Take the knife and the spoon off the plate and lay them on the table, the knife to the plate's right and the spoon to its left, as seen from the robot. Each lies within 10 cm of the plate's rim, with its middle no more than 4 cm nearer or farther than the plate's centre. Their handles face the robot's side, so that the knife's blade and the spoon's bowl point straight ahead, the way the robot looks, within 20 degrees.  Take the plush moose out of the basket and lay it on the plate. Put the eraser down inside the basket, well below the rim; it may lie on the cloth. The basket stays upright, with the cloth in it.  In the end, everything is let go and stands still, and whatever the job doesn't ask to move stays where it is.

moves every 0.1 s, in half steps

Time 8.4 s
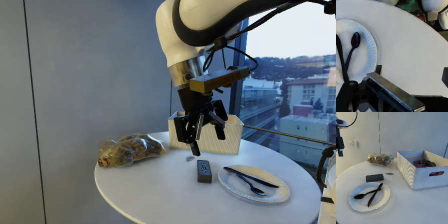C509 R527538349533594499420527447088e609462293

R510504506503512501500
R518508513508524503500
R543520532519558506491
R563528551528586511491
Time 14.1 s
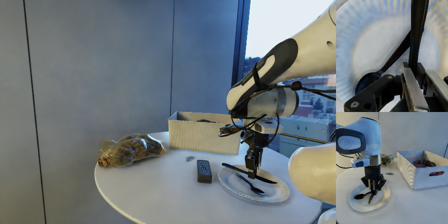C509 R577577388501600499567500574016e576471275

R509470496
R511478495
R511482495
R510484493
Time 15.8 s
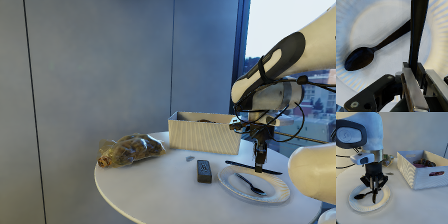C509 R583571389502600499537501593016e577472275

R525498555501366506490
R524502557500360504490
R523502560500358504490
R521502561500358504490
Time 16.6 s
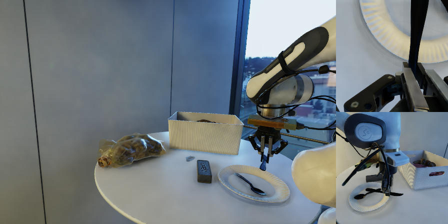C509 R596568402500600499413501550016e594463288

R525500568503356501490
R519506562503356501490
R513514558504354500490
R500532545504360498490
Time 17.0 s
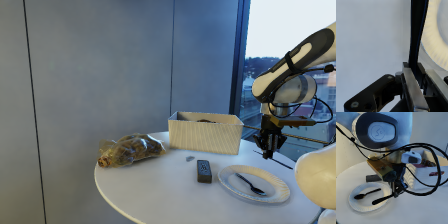C509 R602568408500600500402500480016e601461295

R490548534505366497490
R484566526505404497490
R478578520504440500490
R478574513504470500490
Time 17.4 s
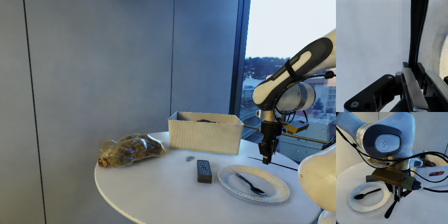C509 R603575410500600500421500439016e605459301

R478564513504484500490
R478542513504490500490
R478526513507492501490
R478514513507494501514
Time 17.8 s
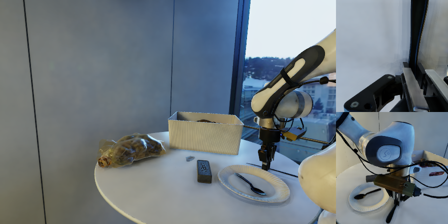C509 R603581410501600499423500436016e604458305

R479510512507496501513
R478508511507496501513
R478508511507496501505
R481508507505496502500
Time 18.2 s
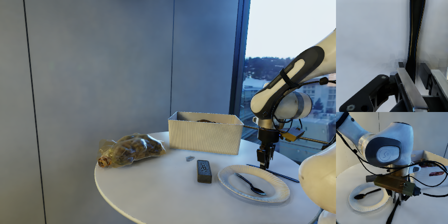C509 R601581411500600501424501435029e604458306

R487508504
R495504503
hold
hold
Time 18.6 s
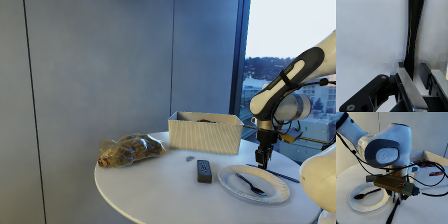C509 R600582412500600502425501434029e605458306

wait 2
R500480500
R500458500
R499430498497462499500
R499406494496426497500
R486408480495390498500
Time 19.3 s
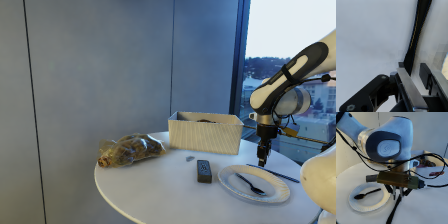C509 R600576412501600502440502420029e607459303

R475420468495372498500
R452442443493364499500
R437460426491360500500
R427472416492358502504
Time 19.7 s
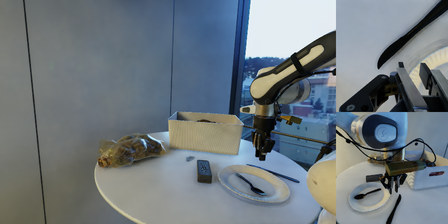C509 R593568407502600499503499400029e614463296

R425482412492356502500
R423486407493356504500
R422488405492356506500
R423490402492356506500
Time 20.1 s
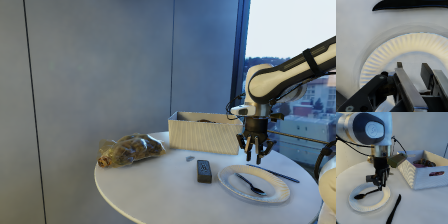C509 R580568396503600497569495428033e625468293

R423494404490356507500
R442498419491364509500e605560510
R459504435491372509500e596556522
R481504456493402508500
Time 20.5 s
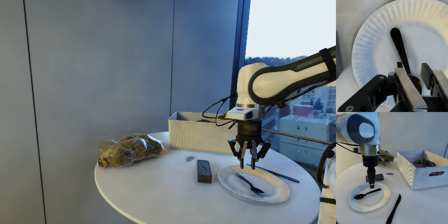C509 R570569386503600496599496486033e637474295

R494504470494426505500
R504500480496456504500
R508496485496476502500
R509494487496488500500
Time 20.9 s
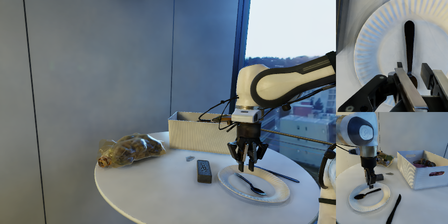C509 R569570385502600495600498509033e642476297

R510494488496492500500
R510494488496494500500
R510494488
R508494489
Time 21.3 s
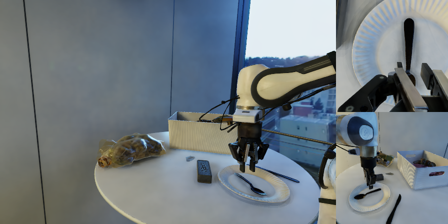C509 R570570384503600494599498512033e642477297

R504494494
R501494497
hold
hold
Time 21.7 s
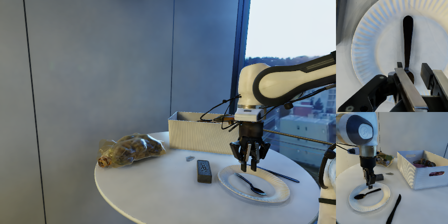C509 R570569383503600494599498512033e643478296

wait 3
R499520498
R501540497
R501560497
R500572500
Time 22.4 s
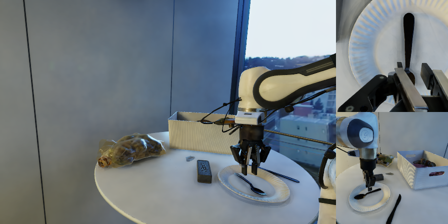C509 R571571382502600492599499512033e643478297

R499570503e490484521
R500562504e490486521
R498544505
R494528505
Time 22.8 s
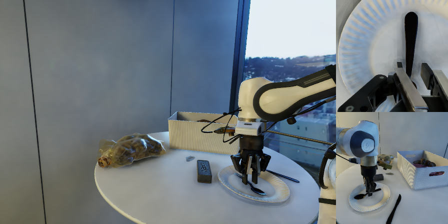C509 R572580381503600491599498514033e643477299

R492518506506502499468
R493512508506502499468
R493512508506502499471
R494510505504502500480
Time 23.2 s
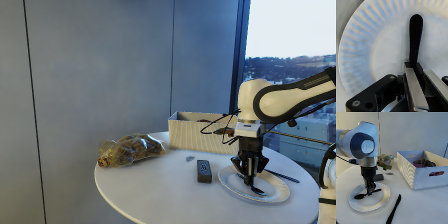C509 R571581382503600493599498514011e643476299

R496508502503502501489
R498508501502502499491
R500502500500500500491
R499496498500500500491
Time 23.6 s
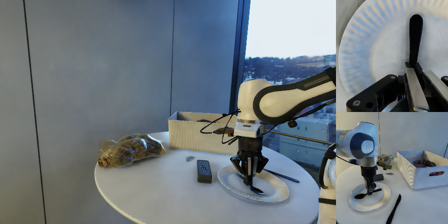C509 R571581382502600494599498513009e643476300

R499478498
R499460498
R499452498
R501446497e529528490
R503454492e528526493
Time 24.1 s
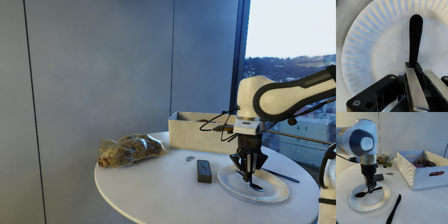C509 R571578384503600496599497513009e643477299

R501462488
R501470488
R504476489
R505478488
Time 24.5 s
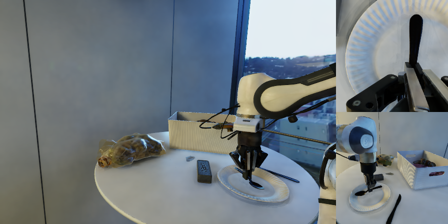C509 R570576383503600496599498513009e645478299

R505478488
R504480489
R500486491
R499492494
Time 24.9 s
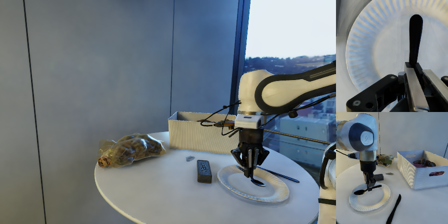C509 R571574383503600494599498512009e646480298

R500498496
hold
hold
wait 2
R496500496501514497491
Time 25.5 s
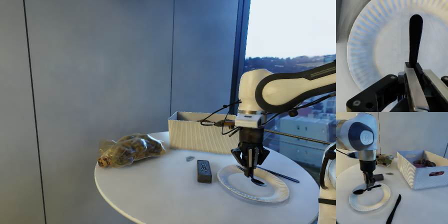C509 R571573382502600494599499512009e646480298

R490500489500530496491
R477494476503568492491
R467494465503598487491
R463494456504622485491
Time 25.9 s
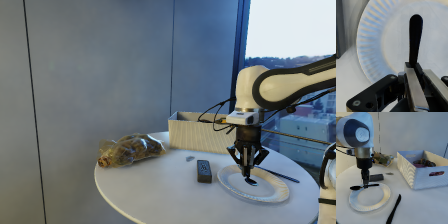C509 R565571378502600493598497481009e644478296

R462496454505634482491
R463496456505640482491e451478464
R464496458507642483491e453482463
R464496458507644483491
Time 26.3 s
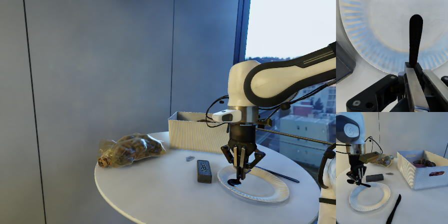C509 R557569370504600492564491424009e638475292

R464494458509644482491
R463494456511644481491
R461492457511644481491
R465498461511644481491
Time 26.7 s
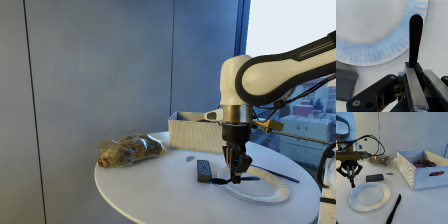C509 R549567361506599492499492400009e631474286

R470502470511646481491
R484522486511638481491
R497540499511630481491
R505560511508592485491
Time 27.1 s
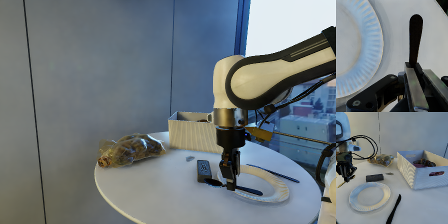C509 R545569356508599491439498421009e624474280

R509574518506558490491
R510572520504532496491
R510562520503520496491
R507540519504514498491
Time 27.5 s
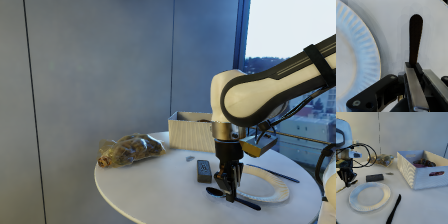C509 R546577356509599490428500431009e620471281

R505524520505510497491
R505514520506508499519
R505512520506508499519
R505510520506508499519
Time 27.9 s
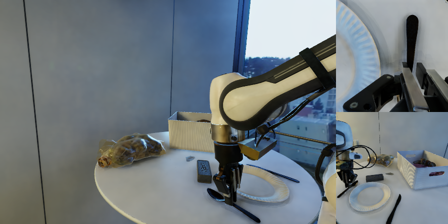C509 R546579356510599490427500432023e618470282

R507510519506508499510
R508510516504506498500
R508508512
R506504508
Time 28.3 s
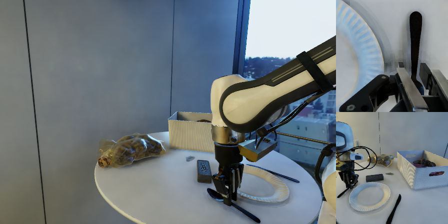C509 R546580358509599491425501434029e617470282

R503502505
hold
hold
hold
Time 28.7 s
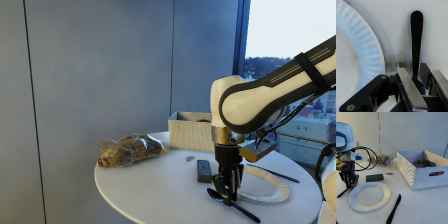C509 R546581358509599491425501434029e617469282

R501496502
hold
hold
hold
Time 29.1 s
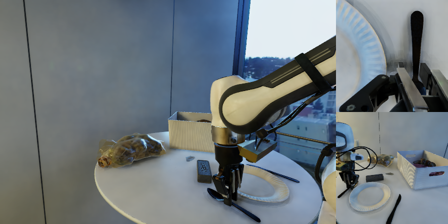C509 R547580358510599492425502434029e617469282

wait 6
R499480498
R497460499
R499416516501492502505
R501378533500484504505
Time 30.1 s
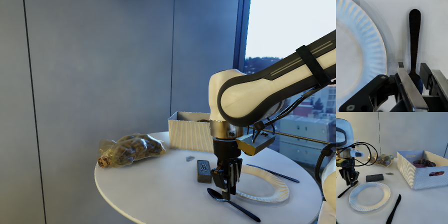C509 R546574360511599493426503433032e617470282

R507372581499478507509
R511382622499474507505
R517404652496472506509
R518422667493470504505
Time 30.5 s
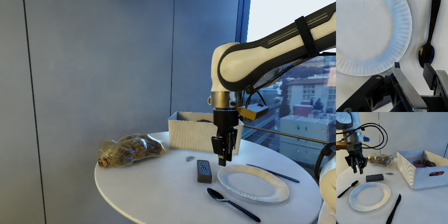C509 R547556376507600498434503425042e616468285

R513432674489468501510
R508434679491466500506
R505434682492466502510
R504432683494466501505
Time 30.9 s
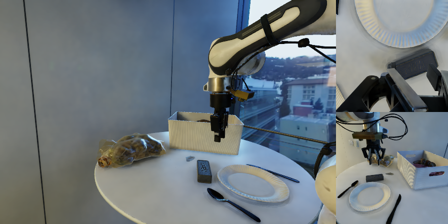C509 R549547399505600498444502417050e608460298

R504432683494466501511
R505434682494466501506
R505442687495464503510
R505452691496464502505
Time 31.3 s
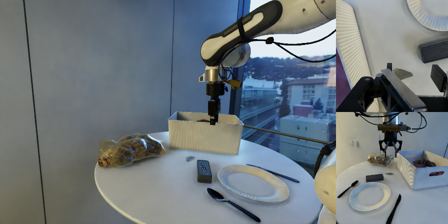C509 R550537428504600500458502409064e597457319

R506468693496464502510
R503480695495464503506
R499490697496466504509
R493494698495466507505
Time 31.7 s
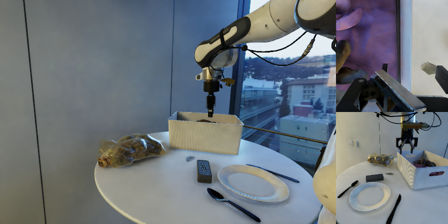C509 R553535453505600501470503405073e588458338

R491500699495466509509
R491504699495464509506
R488512684498466510508
R487516667498470510500
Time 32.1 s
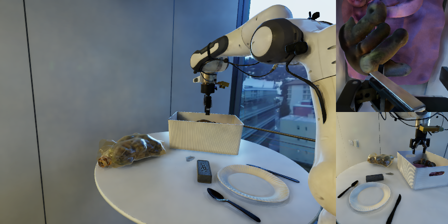C509 R555539482504600501485502401084e579470363

R483516624500474509505
R482512585500478509500
R479498548500482509500
R478482522500486509500
